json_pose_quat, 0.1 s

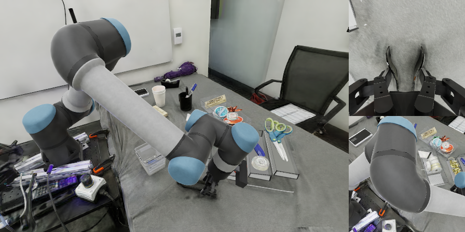R 485 -423 26, -25 24 -94, -69 -72 0, 49. Camera 245 -734 616, 33 75 -57, 89 -44 -7
{"arm": {"position": [0.485, -0.423, 0.026], "rotation": [0.067, -0.914, 0.365, 0.162], "gripper": 0.049}}

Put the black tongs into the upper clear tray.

{"arm": {"rotation": [0.066, -0.915, 0.365, 0.161], "gripper": 0.008}}
